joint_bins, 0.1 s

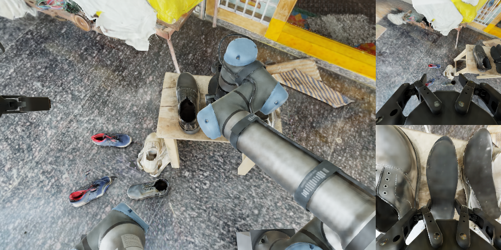R joints -57 -99 -109 -61 90 26, 503 -135 565, 1 1 -100, 10 -100 0, 64. L joints -45 -54 -110 -84 70 40, 379 362 850, 49 1 -87, 0 -100 0, 88. Camera 134 7 1292, 39 -2 -92, -3 -100 1

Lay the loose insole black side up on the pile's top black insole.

128 127 128 129 128 128 69 128 128 128 128 128 128 255
